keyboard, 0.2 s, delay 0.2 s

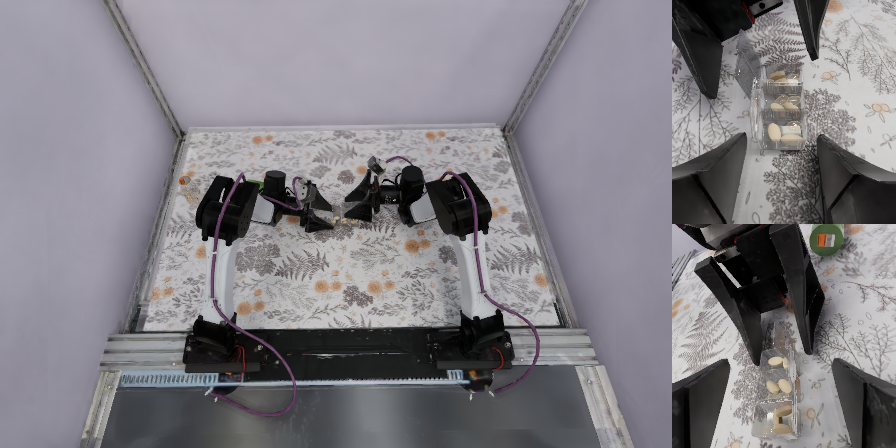R 29 909 595, -100 2 2, 2 41 91, 86. L -22 945 578, 99 11 -7, -7 1 -100, 60. Camera 966, -1 86 51, 100 1 0

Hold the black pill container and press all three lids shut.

R> a4 f1 s1
